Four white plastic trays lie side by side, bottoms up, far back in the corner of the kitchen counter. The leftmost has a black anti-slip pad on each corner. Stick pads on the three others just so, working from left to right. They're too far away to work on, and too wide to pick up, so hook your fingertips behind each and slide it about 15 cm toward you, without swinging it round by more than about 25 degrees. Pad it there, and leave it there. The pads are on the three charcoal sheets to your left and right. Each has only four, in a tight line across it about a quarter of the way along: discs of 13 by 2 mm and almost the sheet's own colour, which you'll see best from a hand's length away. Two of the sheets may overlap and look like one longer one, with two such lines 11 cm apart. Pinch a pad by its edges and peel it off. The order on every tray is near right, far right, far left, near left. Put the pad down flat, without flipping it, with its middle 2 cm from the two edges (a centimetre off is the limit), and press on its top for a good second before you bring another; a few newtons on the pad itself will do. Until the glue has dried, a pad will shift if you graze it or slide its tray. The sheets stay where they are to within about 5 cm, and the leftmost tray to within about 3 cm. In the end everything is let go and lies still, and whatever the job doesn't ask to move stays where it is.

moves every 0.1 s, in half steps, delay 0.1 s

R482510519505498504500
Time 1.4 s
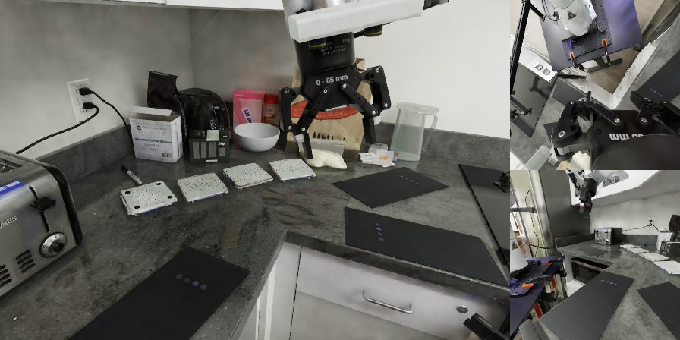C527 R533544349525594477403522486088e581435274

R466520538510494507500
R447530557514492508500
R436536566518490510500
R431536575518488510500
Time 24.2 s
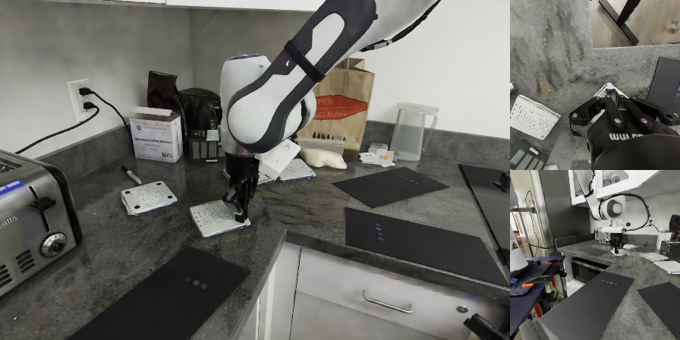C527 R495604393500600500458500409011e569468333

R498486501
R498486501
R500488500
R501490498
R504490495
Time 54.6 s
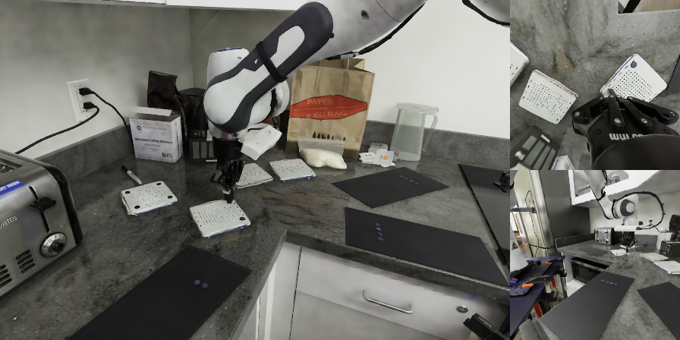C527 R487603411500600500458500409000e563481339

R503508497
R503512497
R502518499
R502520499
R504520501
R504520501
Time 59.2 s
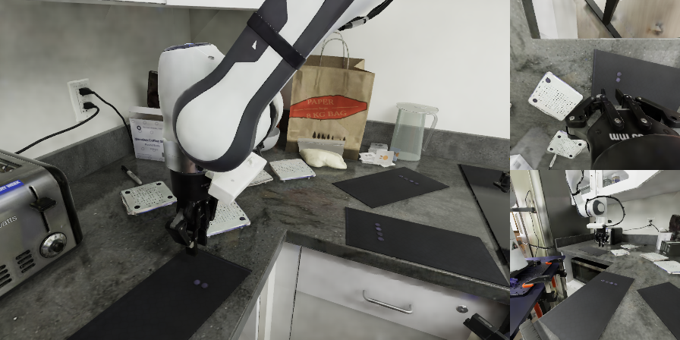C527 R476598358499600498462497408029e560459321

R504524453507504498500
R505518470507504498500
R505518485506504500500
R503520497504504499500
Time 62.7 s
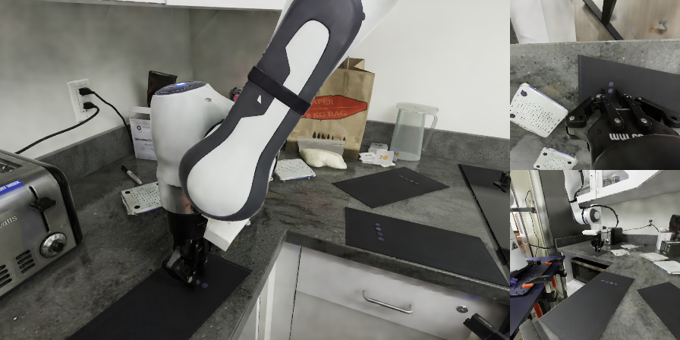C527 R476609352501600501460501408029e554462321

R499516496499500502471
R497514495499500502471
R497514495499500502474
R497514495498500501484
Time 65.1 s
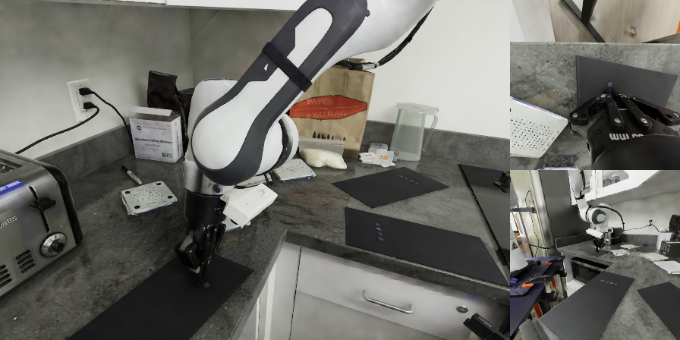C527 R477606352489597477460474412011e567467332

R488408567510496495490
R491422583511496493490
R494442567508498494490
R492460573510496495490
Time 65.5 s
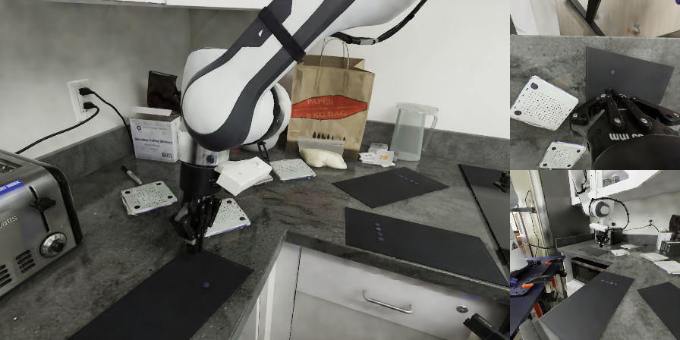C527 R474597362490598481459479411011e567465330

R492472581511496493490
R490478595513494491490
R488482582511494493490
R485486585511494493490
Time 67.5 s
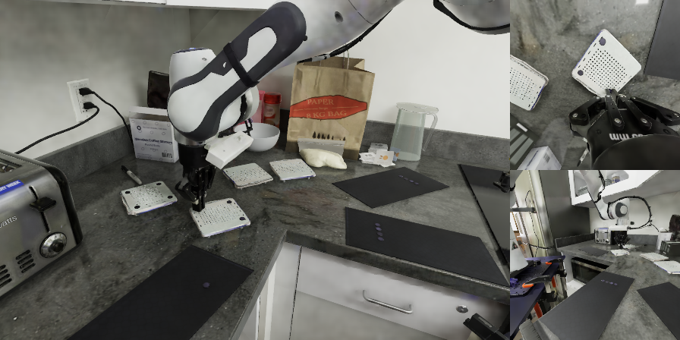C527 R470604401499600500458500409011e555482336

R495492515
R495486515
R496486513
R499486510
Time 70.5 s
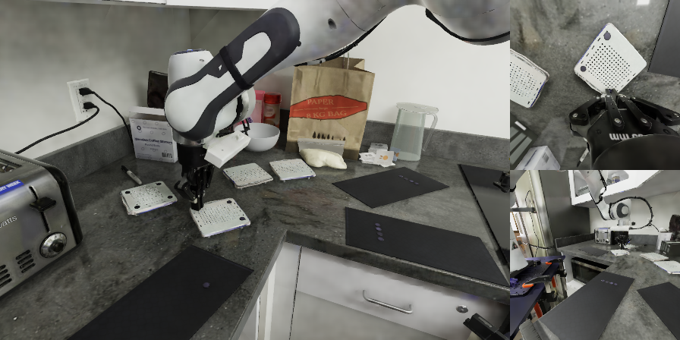C527 R469604403500600500460500408011e554485337

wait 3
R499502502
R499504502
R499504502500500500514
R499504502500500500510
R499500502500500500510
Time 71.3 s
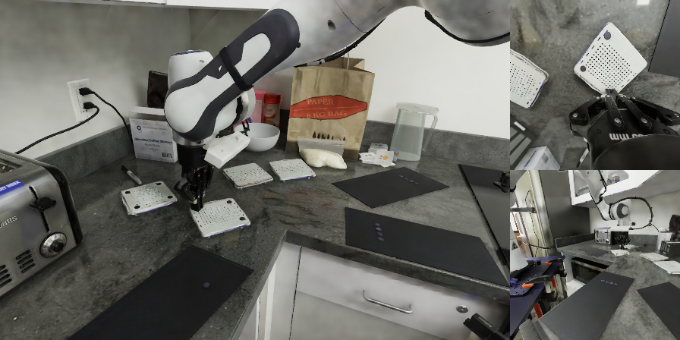C527 R469604403499600500460500408019e554485337

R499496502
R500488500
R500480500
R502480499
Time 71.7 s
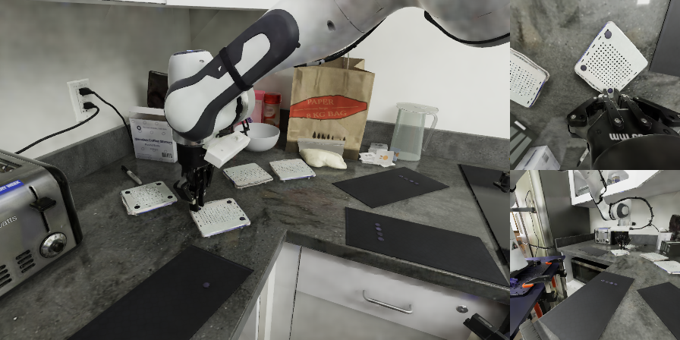C527 R468604404499600500460500408021e553485337

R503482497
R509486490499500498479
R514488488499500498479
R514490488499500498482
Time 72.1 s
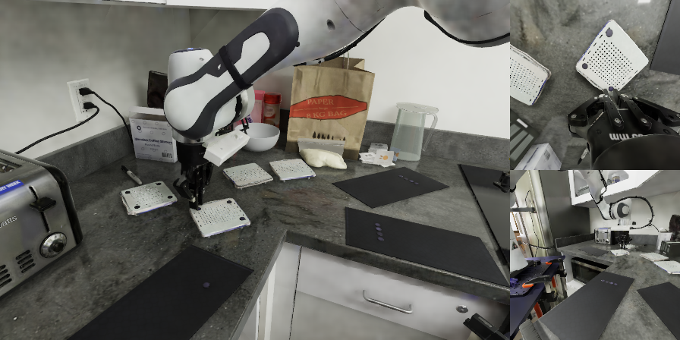C527 R468603404499600501460500408013e553485337

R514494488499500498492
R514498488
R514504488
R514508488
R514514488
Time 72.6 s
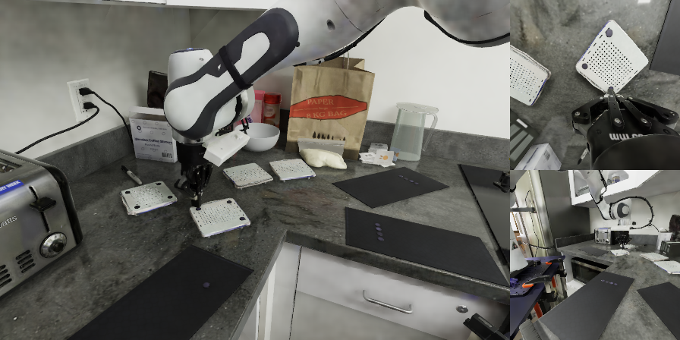C527 R468603404499600501460500408000e553485337

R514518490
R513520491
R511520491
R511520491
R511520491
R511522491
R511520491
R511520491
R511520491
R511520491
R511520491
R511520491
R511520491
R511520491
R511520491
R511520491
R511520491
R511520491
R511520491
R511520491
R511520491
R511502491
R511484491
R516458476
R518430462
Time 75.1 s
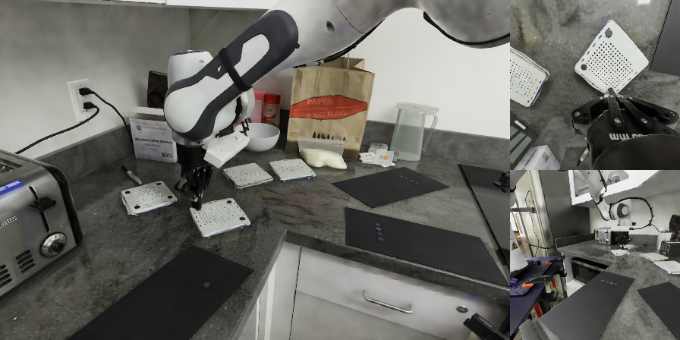C527 R468604404499600500460500408000e553485337

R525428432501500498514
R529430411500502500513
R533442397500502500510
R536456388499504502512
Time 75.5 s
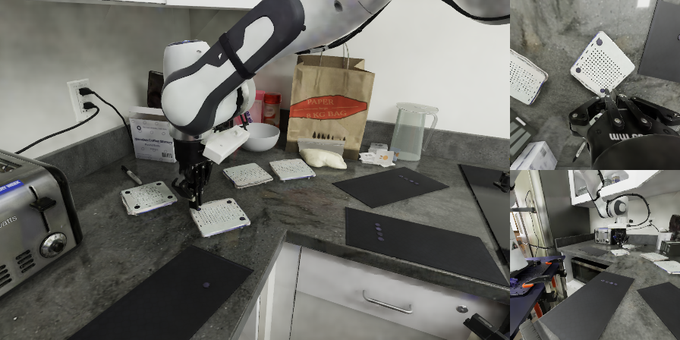C527 R469598395500600500462501408014e555477334

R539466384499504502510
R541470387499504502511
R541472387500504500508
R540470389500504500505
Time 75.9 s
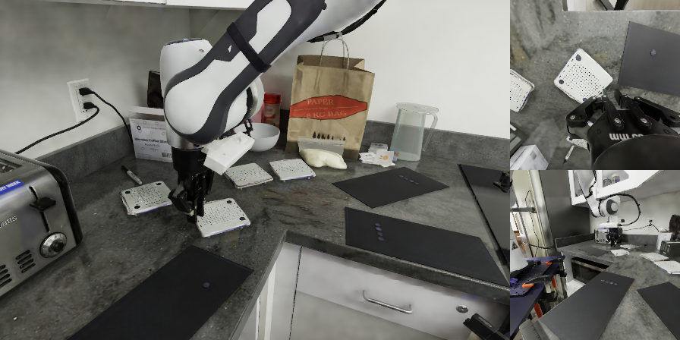C527 R472598381500600500462500407025e558469329

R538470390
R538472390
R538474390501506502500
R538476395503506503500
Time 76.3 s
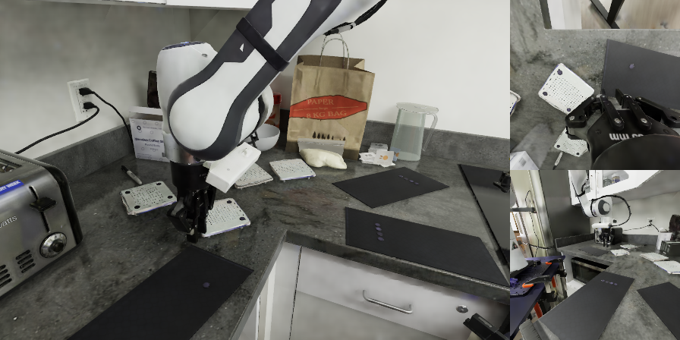C527 R475598366501600499462499407029e559462324

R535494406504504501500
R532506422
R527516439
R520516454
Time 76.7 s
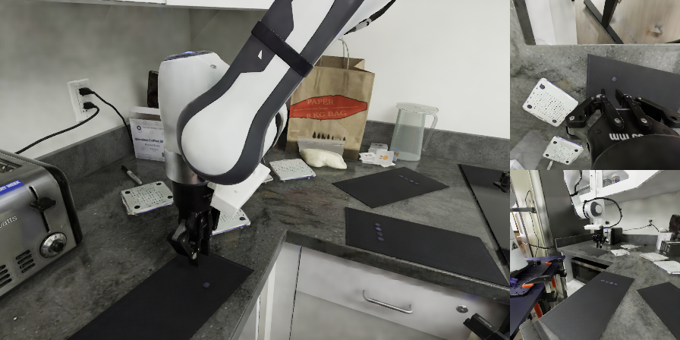C527 R478601353500600498461498408029e559458320

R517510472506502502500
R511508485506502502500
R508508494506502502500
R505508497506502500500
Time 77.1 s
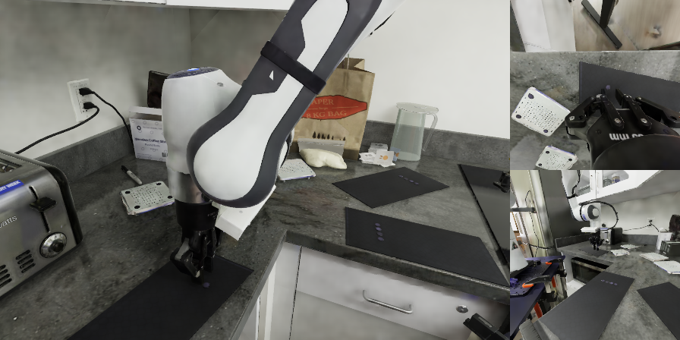C527 R480605350500600498461498408029e558459320

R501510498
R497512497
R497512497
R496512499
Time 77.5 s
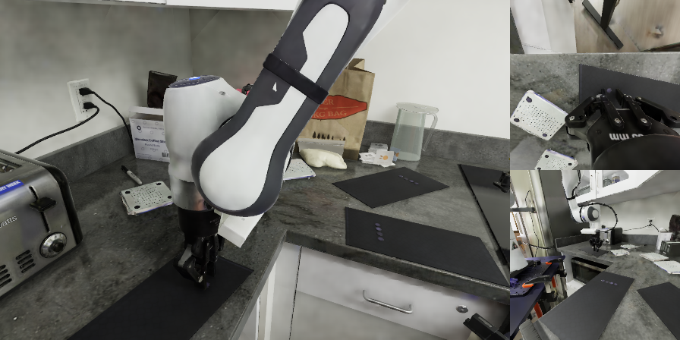C527 R481607349501600499461499408029e558459320

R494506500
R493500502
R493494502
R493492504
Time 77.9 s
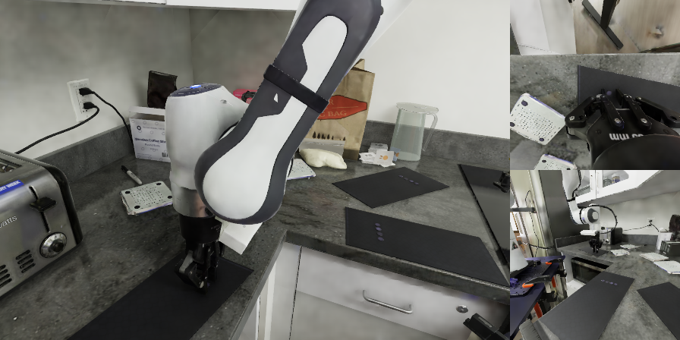C527 R482609349501600499461499408029e557460321

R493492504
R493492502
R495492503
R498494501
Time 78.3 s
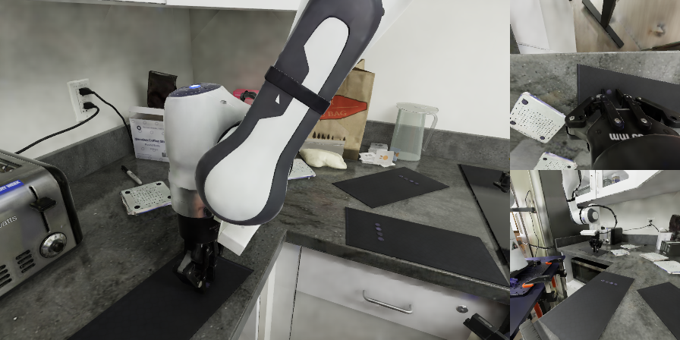C527 R481609349500600500461500408029e557460321

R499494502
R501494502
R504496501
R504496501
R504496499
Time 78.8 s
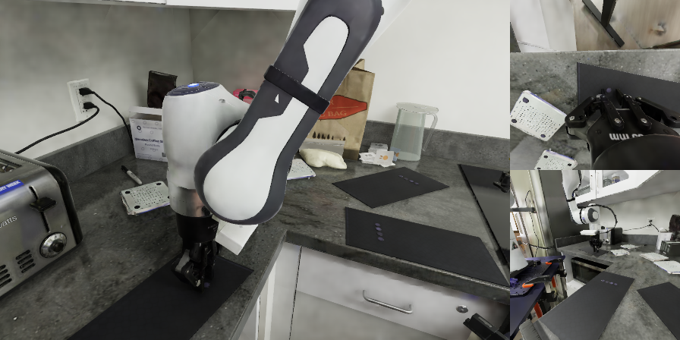C527 R480608349500600501460500408029e557460321

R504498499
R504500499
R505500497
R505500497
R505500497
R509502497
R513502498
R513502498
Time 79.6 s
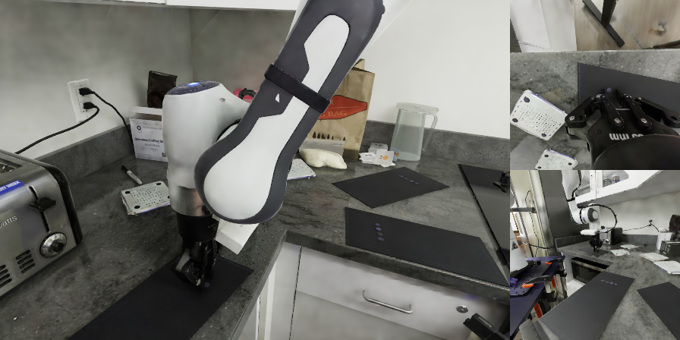C527 R481608349500600501460501408029e557460320

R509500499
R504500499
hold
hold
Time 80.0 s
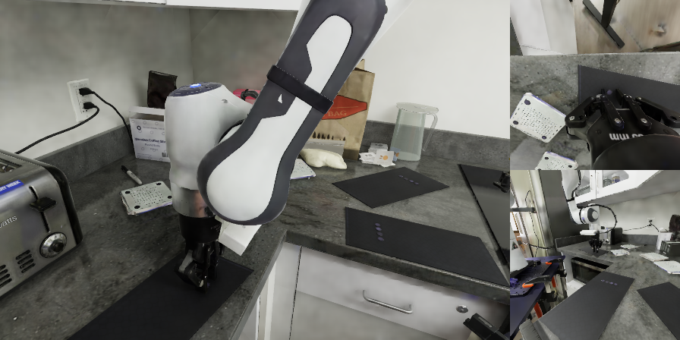C527 R482609349501600501460501408029e557460320

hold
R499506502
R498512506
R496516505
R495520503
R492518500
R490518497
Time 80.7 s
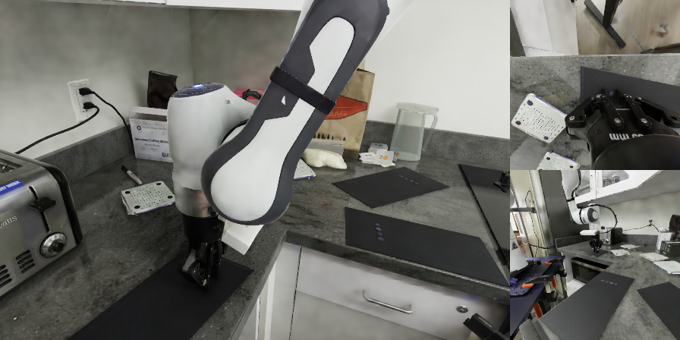C527 R483609350501600501461502408029e557460320

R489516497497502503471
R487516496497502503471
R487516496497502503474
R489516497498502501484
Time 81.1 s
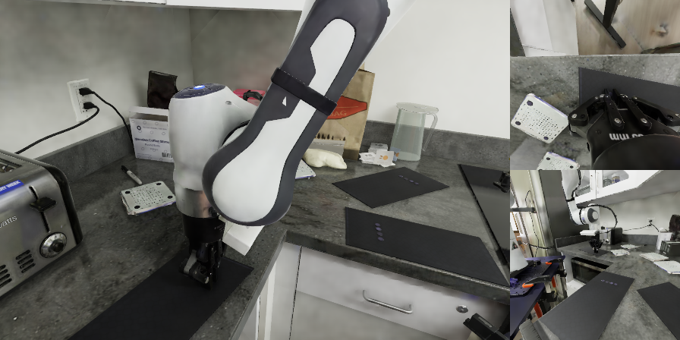C527 R483609350501600501461502408013e557460320

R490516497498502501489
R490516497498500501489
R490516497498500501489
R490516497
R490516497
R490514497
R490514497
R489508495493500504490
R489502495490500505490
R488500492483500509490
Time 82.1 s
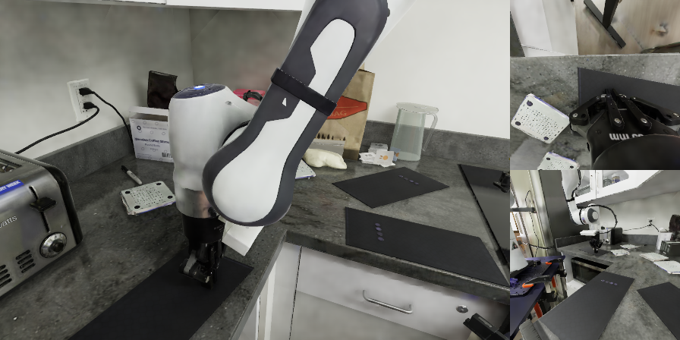C527 R483609350500600501460501408011e558460321

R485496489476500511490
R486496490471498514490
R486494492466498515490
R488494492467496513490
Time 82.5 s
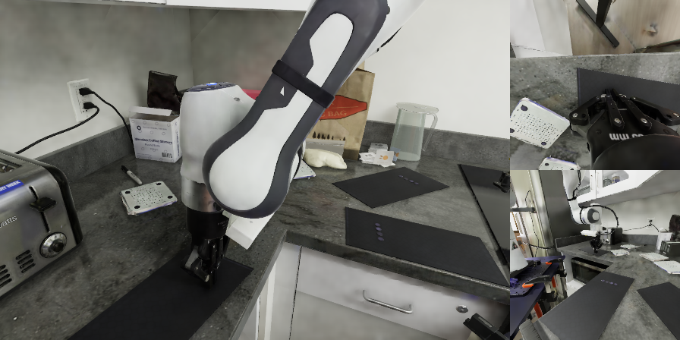C527 R482609350495599491459490409011e562462325

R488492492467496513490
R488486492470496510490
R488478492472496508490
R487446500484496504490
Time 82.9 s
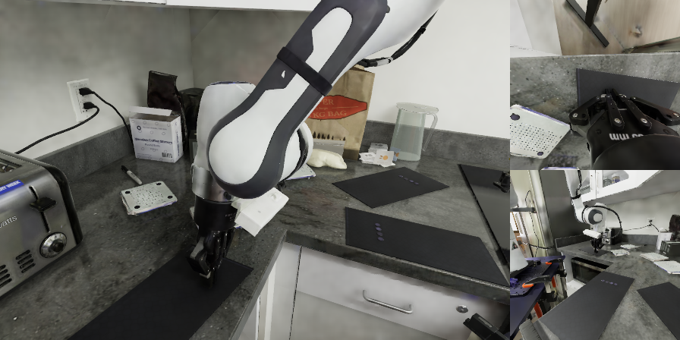C527 R482608350489597479460477411011e568464330

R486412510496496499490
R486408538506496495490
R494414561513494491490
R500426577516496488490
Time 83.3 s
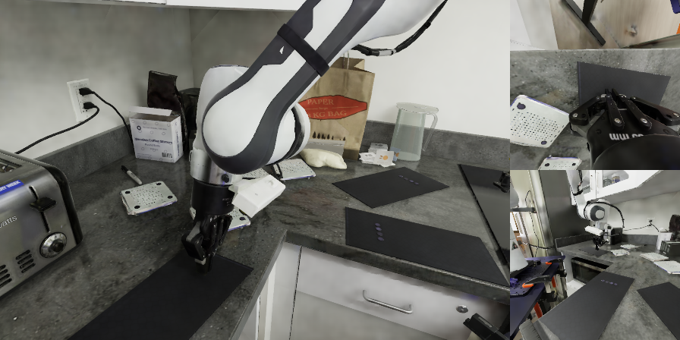C527 R480602353488597479460476411011e570464330

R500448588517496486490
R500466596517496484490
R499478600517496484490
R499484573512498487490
